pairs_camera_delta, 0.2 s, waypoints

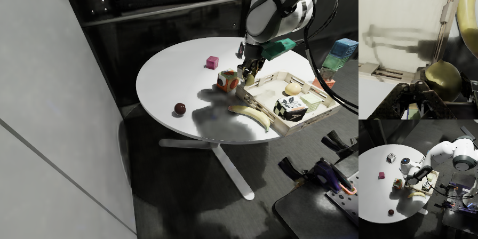R 284 -159 726, 8 70 71, -82 44 -35, 49. Camera 521, -7 -70 -71

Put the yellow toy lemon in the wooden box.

position x=+91 y=-17 z=+14 rotation rx=-0.1 ry=-0.4 rz=+0.1 grip=-39
